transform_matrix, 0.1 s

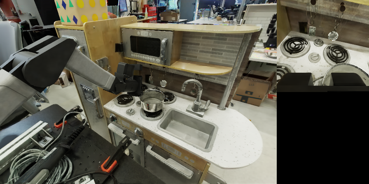R 657 56 177, 87 12 -47, 21 -97 14, 4. Camera 194 -328 580, 63 55 -54, 64 -77 -4
matrix: 0.441 0.209 0.873 0.657 0.225 -0.967 0.118 0.056 0.869 0.145 -0.473 0.177; gripper: 0.004

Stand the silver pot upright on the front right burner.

matrix: 0.466 0.213 0.859 0.654 0.228 -0.967 0.116 0.053 0.855 0.142 -0.499 0.149; gripper: 0.000
